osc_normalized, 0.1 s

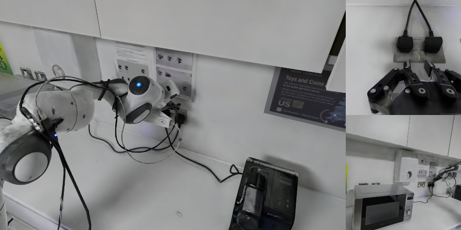R 780 -137 268, 73 0 -69, -1 100 -1, 37. Camera -54 -546 880, 74 36 -57, 44 -90 0

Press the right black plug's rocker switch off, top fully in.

[-0.011, 0.000, 0.012, 0.000, -0.004, -0.002, -0.77]
